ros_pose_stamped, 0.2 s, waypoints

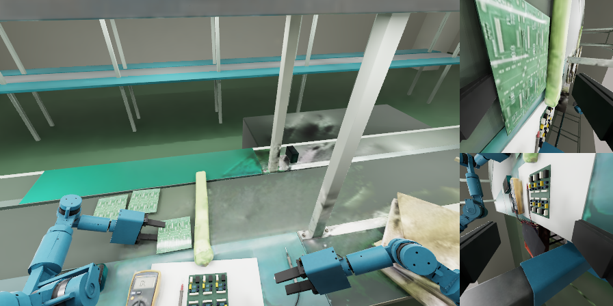R 332 -145 140, -4 88 -47, 1 -47 -88, 71. L 561 278 44, 18 -87 -45, 10 -44 89, 72. Base. Camera 56 -1 773, 81 1 -58, 0 -100 -1
right_pose: {position: {x: 0.3319, y: -0.1453, z: 0.1404}, orientation: {x: -0.856, y: -0.016, z: 0.015, w: 0.516}}
right_gripper: {position: 0.0714}
left_pose: {position: {x: 0.5614, y: 0.2785, z: 0.0438}, orientation: {x: 0.848, y: 0.087, z: 0.051, w: 0.520}}
left_gripper: {position: 0.0720}
base: {forward: 0.0000, left: 0.0000, turn_left: 0.000}

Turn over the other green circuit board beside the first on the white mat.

right_gripper: {position: 0.0717}
left_pose: {position: {x: 0.5618, y: 0.2789, z: 0.0440}, orientation: {x: 0.848, y: 0.090, z: 0.050, w: 0.519}}
left_gripper: {position: 0.0578}
